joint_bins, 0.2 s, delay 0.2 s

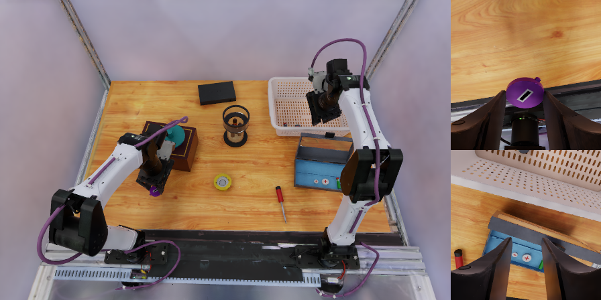R joints 1 108 105 -63 -4 -14, 419 -293 187, 40 8 -91, 27 -96 3, 33. L joints -15 78 56 -63 -1 0, 196 253 101, 8 -1 -100, -26 -97 -1, 41. Camera -167 0 976, 50 3 -86, 2 -100 -2

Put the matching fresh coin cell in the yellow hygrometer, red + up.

124 112 100 133 125 114 96 128 128 128 128 128 128 0
